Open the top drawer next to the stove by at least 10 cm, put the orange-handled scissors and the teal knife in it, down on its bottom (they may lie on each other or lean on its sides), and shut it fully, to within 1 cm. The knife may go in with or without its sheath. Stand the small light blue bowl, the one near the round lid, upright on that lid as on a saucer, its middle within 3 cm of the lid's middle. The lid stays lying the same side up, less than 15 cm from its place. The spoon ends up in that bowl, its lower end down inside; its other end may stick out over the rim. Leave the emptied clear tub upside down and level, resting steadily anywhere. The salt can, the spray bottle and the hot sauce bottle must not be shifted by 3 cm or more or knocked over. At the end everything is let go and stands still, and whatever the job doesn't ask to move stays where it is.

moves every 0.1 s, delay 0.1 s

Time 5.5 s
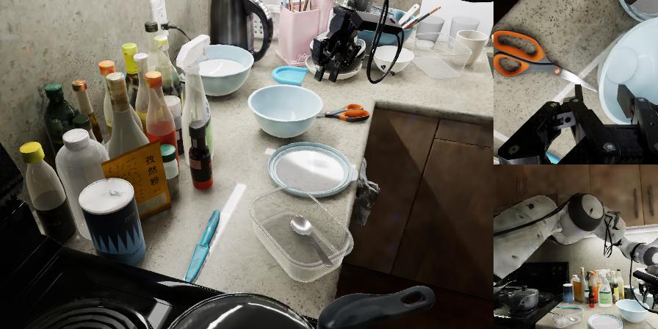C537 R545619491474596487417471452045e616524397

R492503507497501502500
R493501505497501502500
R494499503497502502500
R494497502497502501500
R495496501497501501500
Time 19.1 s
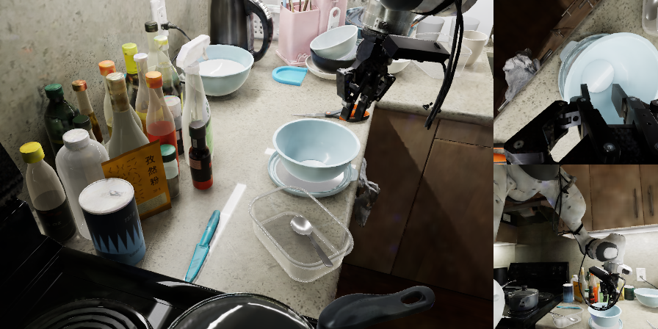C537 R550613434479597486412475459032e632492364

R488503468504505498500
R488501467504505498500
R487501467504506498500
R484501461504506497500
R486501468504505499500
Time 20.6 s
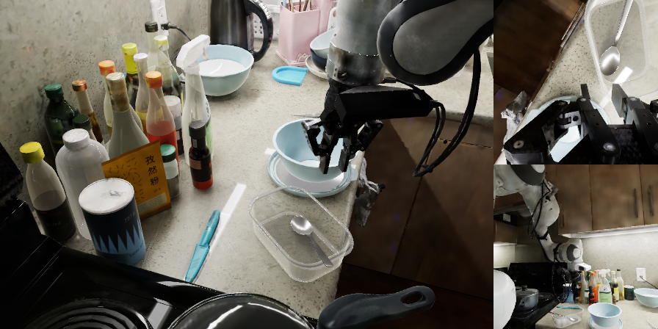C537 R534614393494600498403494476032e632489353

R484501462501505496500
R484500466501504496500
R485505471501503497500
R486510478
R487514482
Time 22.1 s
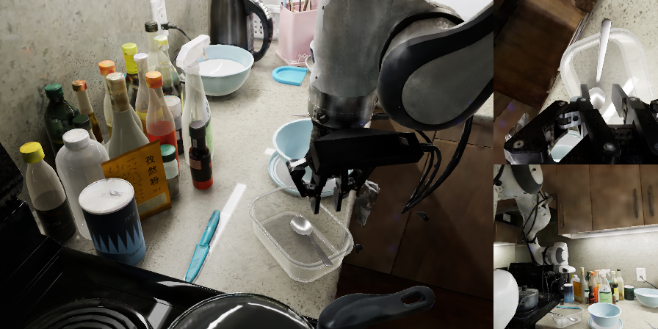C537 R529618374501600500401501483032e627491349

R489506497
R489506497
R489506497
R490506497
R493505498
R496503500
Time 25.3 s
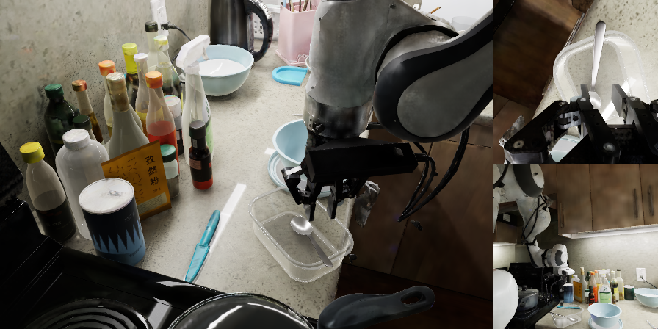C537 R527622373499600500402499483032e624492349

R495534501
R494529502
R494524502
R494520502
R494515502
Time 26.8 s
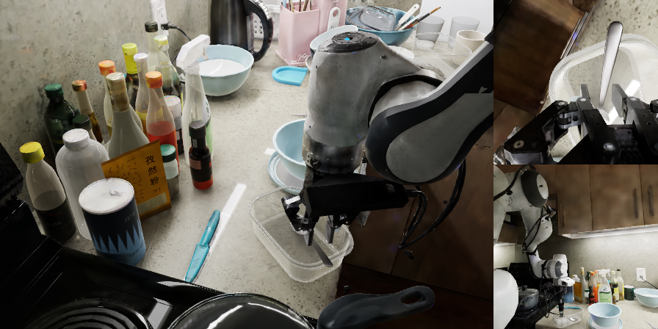C537 R528636373500600500401500483030e617497350

R494506501500499500471
R495505501500499500480
R496503501500499500490
R498502501500500500491
R499502500500500499491
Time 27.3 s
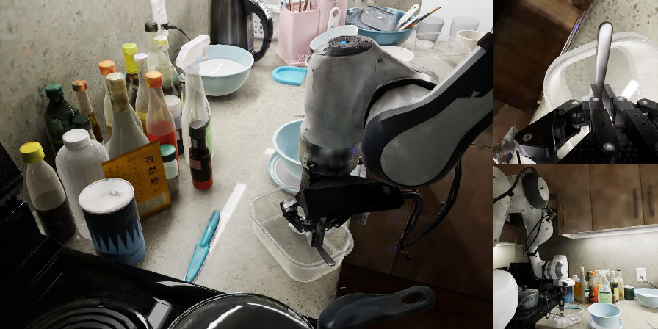C537 R526637373499600500402499482009e615498351

R501501499500500499491
R501501499
R502501499
R502501499
R502501499
R502501499
R502501499
R502501499
R502501499
R502501499
R502501499
R502501499
R502501499
R502477499
R502453499
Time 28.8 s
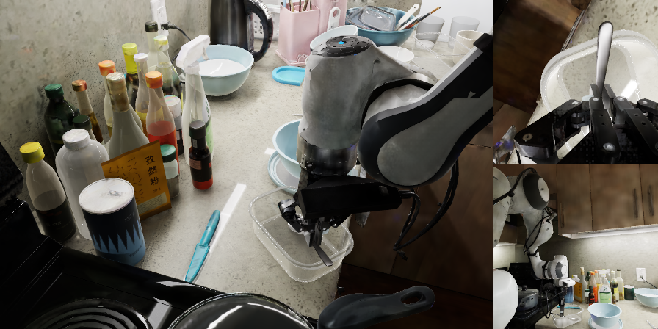C537 R526637373499600500402499482009e616498351

R503433502500499500491
R503418505500498501491
R509421515500494501491
R514432525500490500491
R519453539499485499491
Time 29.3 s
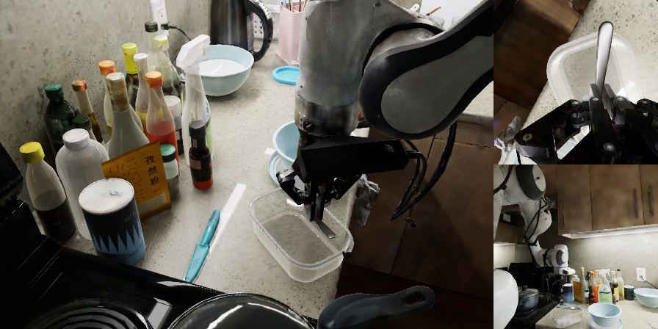C537 R525619373501600498402500479009e623493350

R521469547498481498491
R517481540498484498491
R515487540497483498491
R514488539496482498491
R510490534497484498491
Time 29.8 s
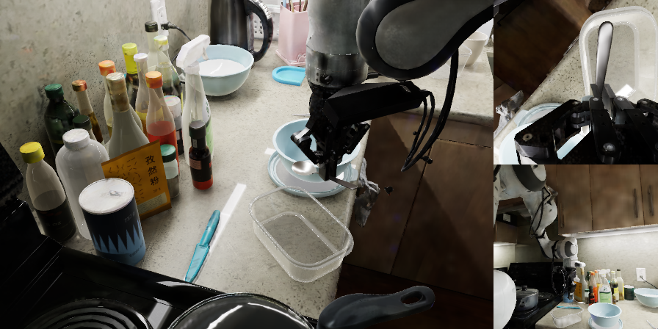C537 R531611388505600496409502459009e628491353

R510491539497483498491
R510491542496481498491
R508491538496484498491
R509491541496483498491
R510491544496481498491
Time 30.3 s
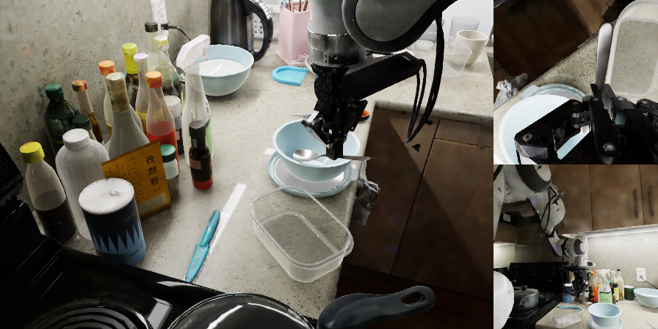C537 R536610401510599492421503439009e626492357

R508491538497484499491
R509491542497483498491
R510491544497482498491
R508491540497484498491
R510492544498483498491
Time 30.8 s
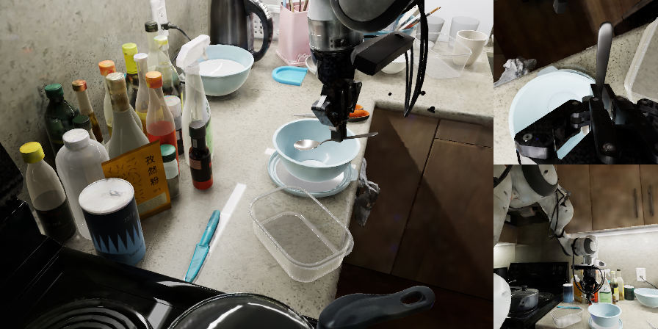C537 R540610414514598489437501422009e623495362

R510492544498483498491
R510492541499484497491
R507499533500488498491
R505505524502492498491
R503509517502495498491
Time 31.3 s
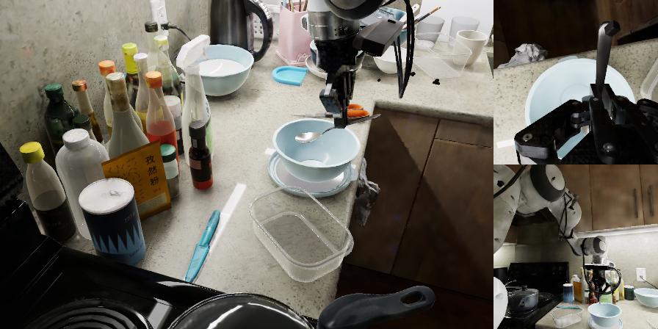C537 R543611425518598487452497412009e620499367

R502508514503497498491
R501505514504498499491
R501503515504498500491
R501501515504498501491
R500501516505498501491
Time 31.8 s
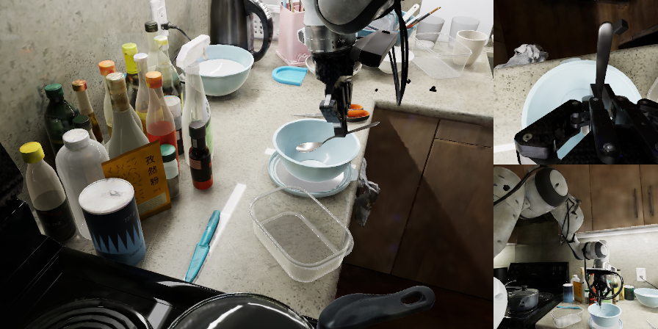C537 R544617426521597485455496411009e617501369

R500501516505498501491
R500500515505499501491
R500497515505499501491
R500495515505499501491
R500493515505499501491
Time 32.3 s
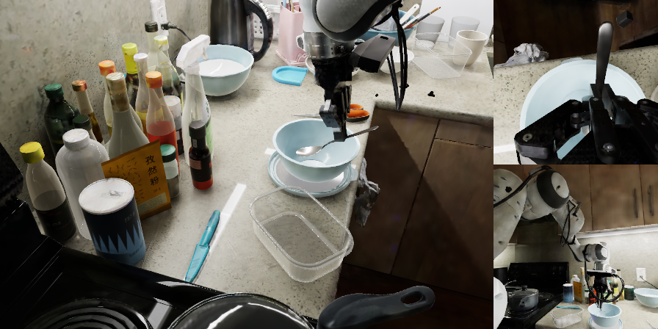C537 R544619426521597485456496411009e616502369

R499492515505499501491
R499492515505499501491
R500493512504499501491
R501495507
R501497503
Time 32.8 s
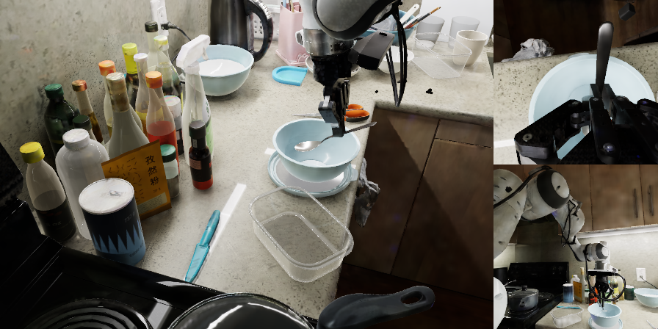C537 R544618430520597489457499410009e616502369

R501497500
R501498498
R501498498
R501498498
R502498498
R502499497
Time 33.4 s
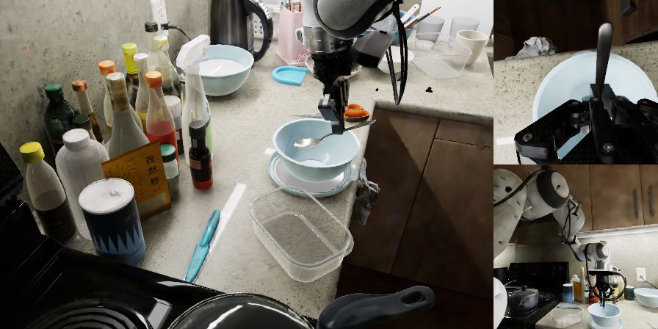C537 R544618431520597490457500410009e616502369

R502500497
R502501497
R502501497
R501500498
R501500498
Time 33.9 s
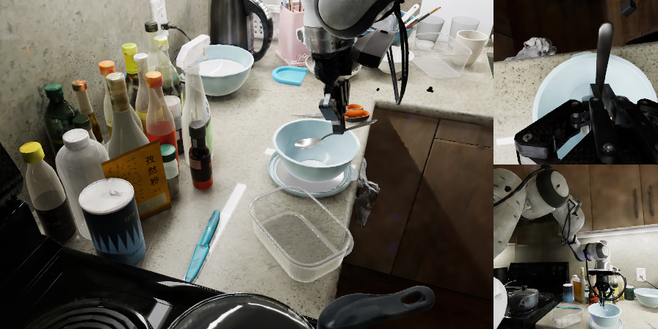C537 R544618430520597490457500410009e616502369

hold
hold
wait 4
R500511500
R501520500
R501524499
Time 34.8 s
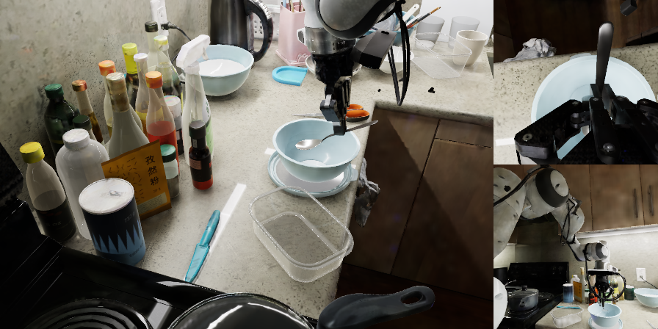C537 R545618430520597490457499410009e616502369

R500526500
R498525500
R496523501
R495520501
R495517501
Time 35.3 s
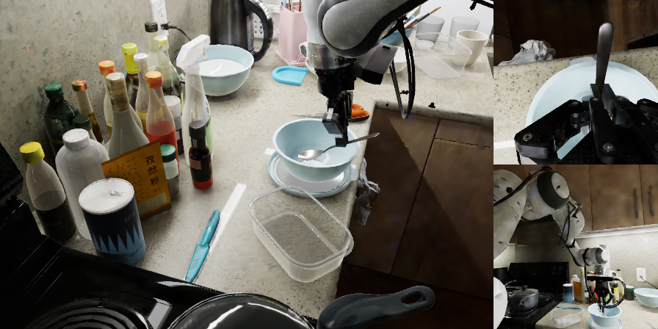C537 R546625429520597490457500410009e615503370

R495516501
R495516501
R495516501
R495516501
R494513501
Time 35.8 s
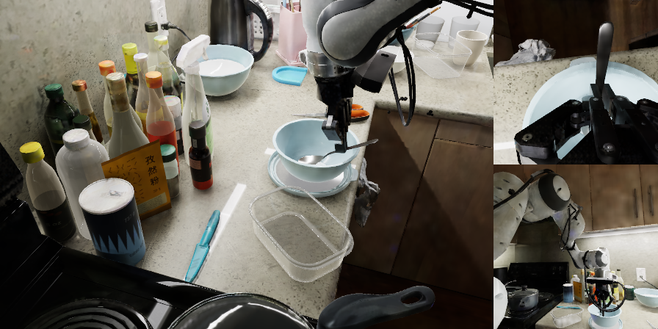C537 R546628429521597491457500410009e614504370

R494510501
R494508501499501501517
R494507501499501501517
R494507501499501501517
R494506501499501501509
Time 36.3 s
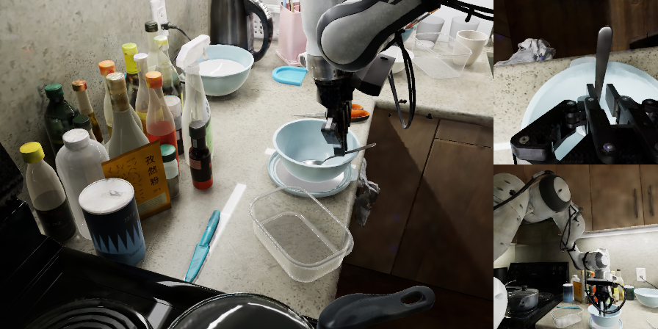C537 R546630429521597491457500410022e614504370

R495505500
R495503500
R496501501
R497499501
R499499501
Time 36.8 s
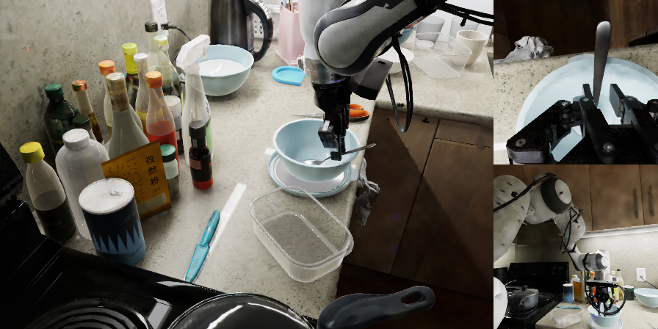C537 R545631429520598490457500410026e613505371

hold
hold
hold
hold
hold
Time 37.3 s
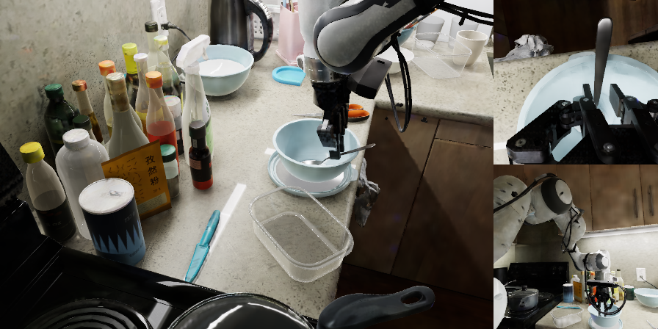C537 R545631429519598490456499410026e613505371

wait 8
R496476502
R491453504
R488442498501504501500
R487440491501507503500
R490458474502514506500
R492476460502519508500
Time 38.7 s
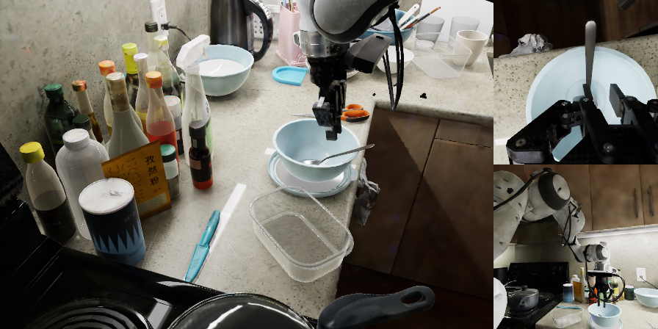C537 R541618429518598489453498412026e616503369

R498491463502516506500
R499499459503518507506
R499502457504521508506
R500501464504518508505
R501499460504519509500
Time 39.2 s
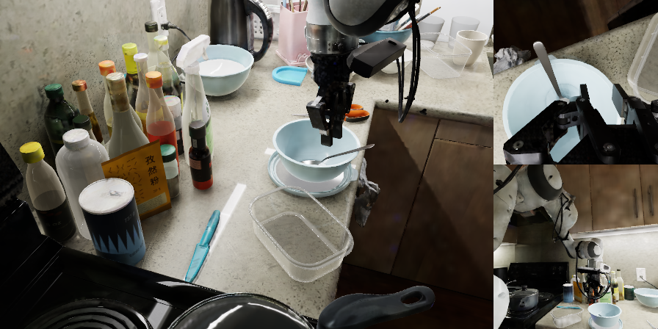C537 R538615416508599487436495423033e621497364

R500498457504521510500
R501497464504518509500
R502497460504519509505
R502497460504519509505
R502497463503518509505
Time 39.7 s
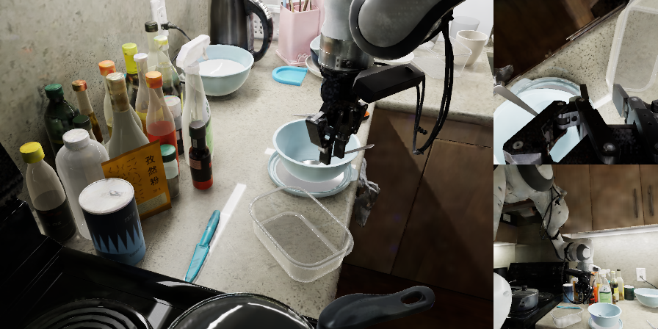C537 R536616403497599489422491439036e627492358

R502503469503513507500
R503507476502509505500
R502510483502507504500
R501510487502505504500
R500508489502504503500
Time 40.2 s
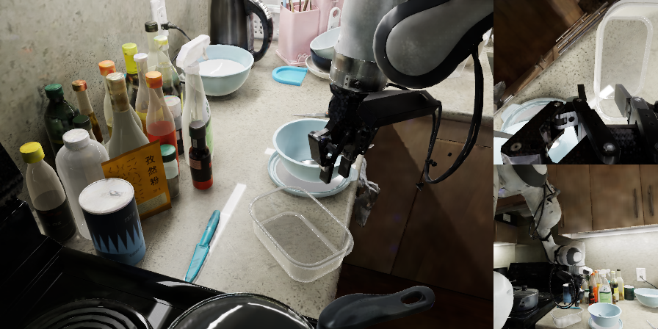C537 R535618393491599491415488449038e631490354

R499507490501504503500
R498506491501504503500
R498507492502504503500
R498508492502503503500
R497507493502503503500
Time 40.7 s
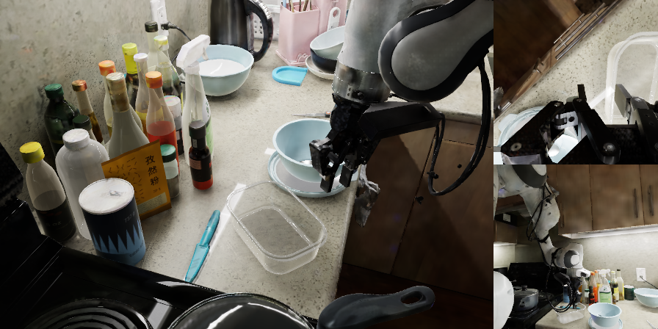C537 R536621390490599492414487451038e631490354

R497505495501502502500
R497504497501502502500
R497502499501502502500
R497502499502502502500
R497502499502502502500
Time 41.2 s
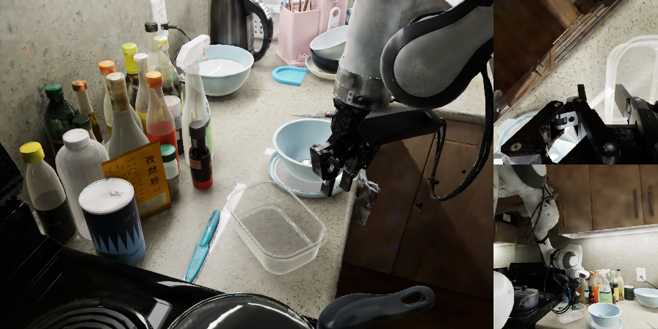C537 R536622389489599492414486452038e630490354

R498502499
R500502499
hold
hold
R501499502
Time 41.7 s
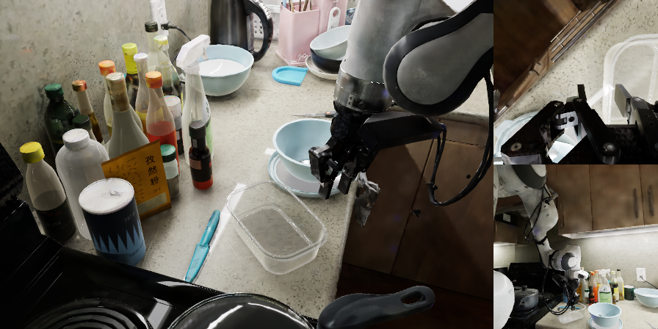C537 R535623388487599493413486453038e630490353

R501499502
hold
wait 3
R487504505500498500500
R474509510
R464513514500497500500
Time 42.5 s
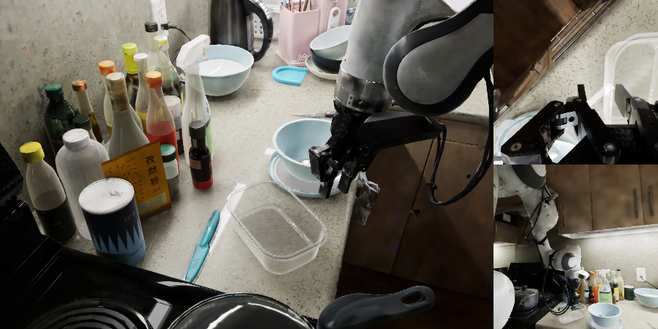C537 R534623389487599494413486453038e629490354

R468513513500497500500
R474521509499496499500
R480524505499496499500
R484525503499497499500
R485523502499497500500
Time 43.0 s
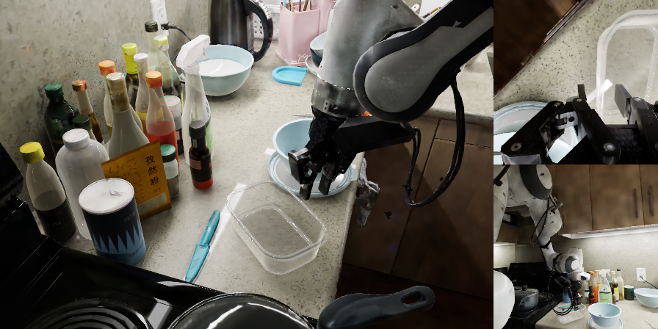C537 R527628392488599494413486452038e622495356

R486519501499497501500
R488515500498497501495
R490513499498498501495
R491512499
R491512498
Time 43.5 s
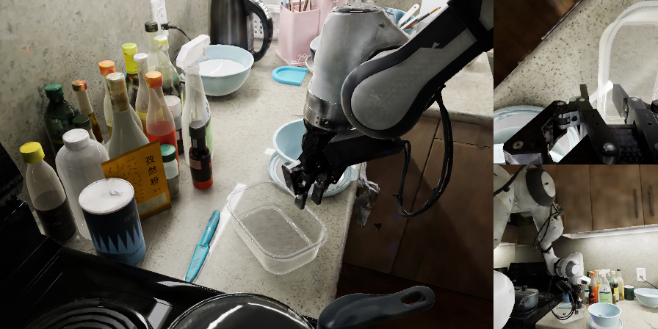C537 R525633393488599495414487451033e617498357

R491512498
R492510498498498501500
R492507499498498501500
R492505499498498501500
R493503499498498501500
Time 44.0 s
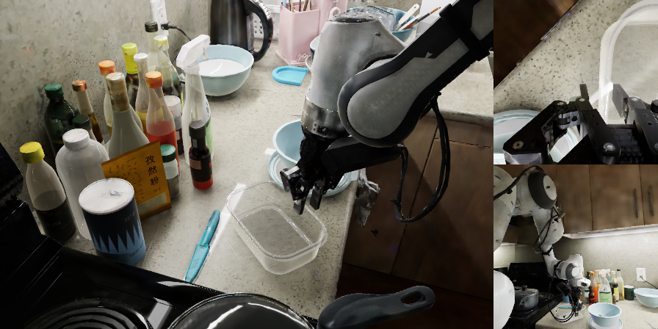C537 R524636393489599495414488451033e615499358

R493503499498498502500
R494503498498498501467
R495503499498498501467
R496502500499499501469
R498501501499499500478
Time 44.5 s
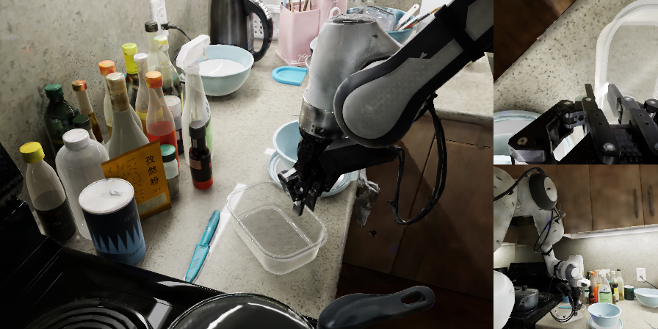C537 R523637392488599493414486450018e614500358

R500500502500500500487
R501499501500500500493
R501499500500500500493
R501499500500500500493
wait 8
R503492501500492500493
R505485503500484500493
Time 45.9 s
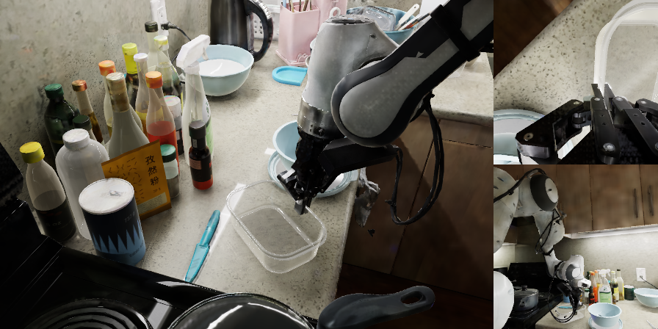C537 R522637392487599493415486449007e614500359

R507485504500477500493
R508486504500474499493
R508488503500473499493
R507490502500472498493
R507492501500472498493
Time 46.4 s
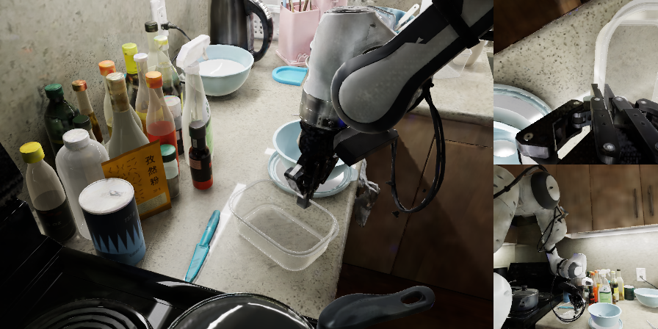C537 R524635394488599490432485428007e616499360

R506493501500471498493
R506494501501471498493
R505495502501471498493
R505496501501471498493
R504497501501471498493
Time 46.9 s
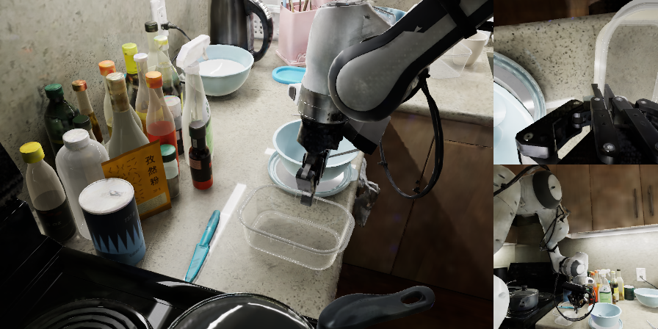C537 R525634394492599486462484409007e616499362

R503499500501471498493
R502500499501471498493
R502502498501471497493
R501503498501471497493
R501505498501473497493
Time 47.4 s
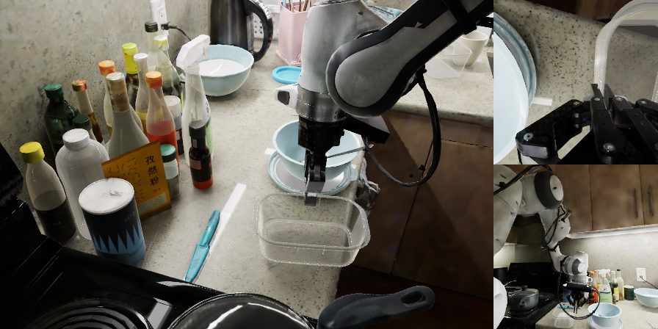C537 R526633393497599485496485401007e617500364

R501507499501475498493
R501509500501481498493
R501510501501486498493
R501511501501490498493
R500509502501492498493
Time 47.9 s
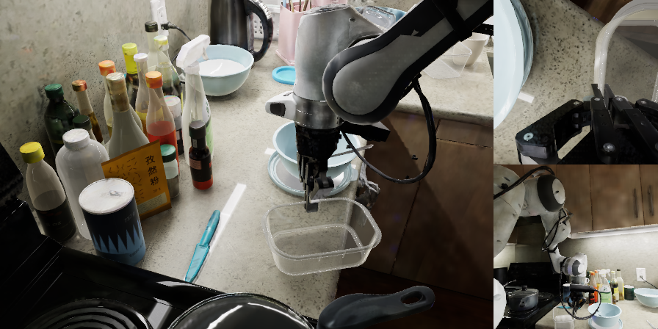C537 R527636391501599485520485403007e615501365

R499506503502495498493
R498503504502496498493
R499502504502497498493
R499502504502498498493
R499502504501498498525
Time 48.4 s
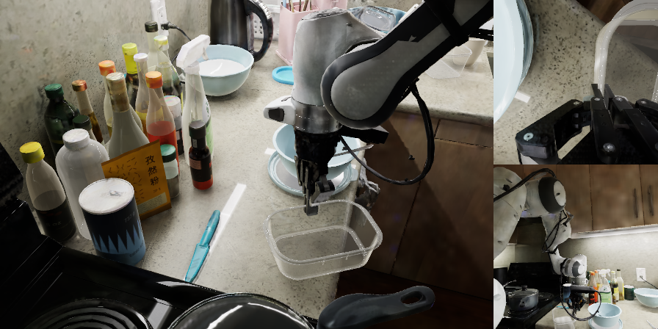C537 R526637391502599485525485404007e614502365

R500502503501499498525
R500502501501500499524
R501501500500500499515
R501501499500501499507
hold
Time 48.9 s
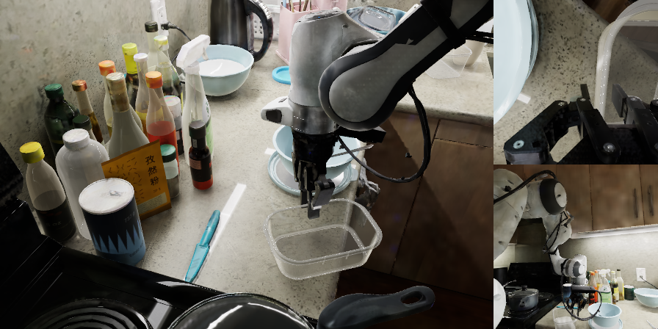C537 R526638392503599486527486405032e613503366

hold
hold
hold
hold
hold
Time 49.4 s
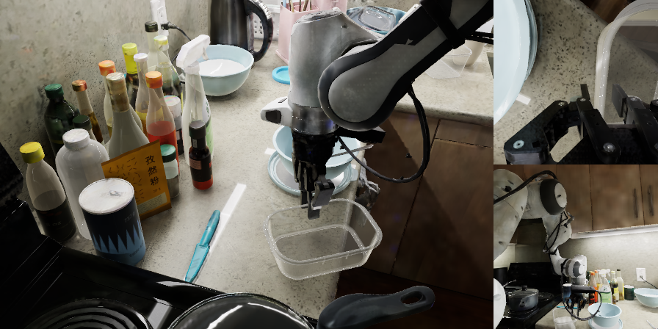C537 R526638392504599486526485405032e613503366

hold
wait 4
R500477503497502501500
R500454505494505502500
R506447503490509503505
R512447499486512505505
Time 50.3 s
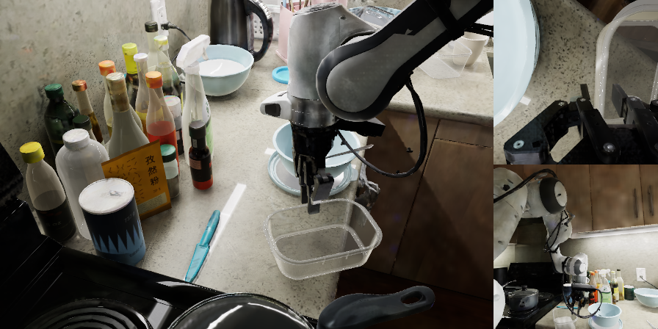C537 R526633393504599484523483404032e615502366

R522462491482514506510
R529476486480515508506
R535487483479515508511
R538491482479516508506
R538491482479516508511
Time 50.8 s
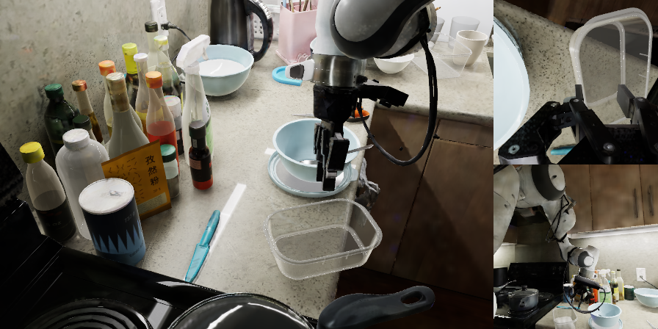C537 R533622392493592462505463407047e624496366

R536489482480516509506
R534489483480517510512
R533490485481518510506
R531492487482518511511
R529494489483518511506
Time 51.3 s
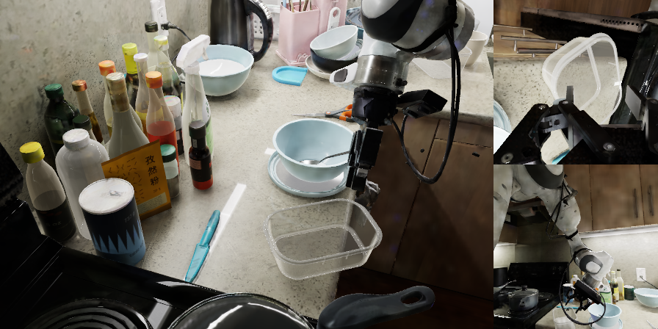C537 R544621387477578442490439422062e631493367

R527497491484519512511
R524499493484520512506
R522502495485520512507
R520505497485521512500
R517508499486521513505
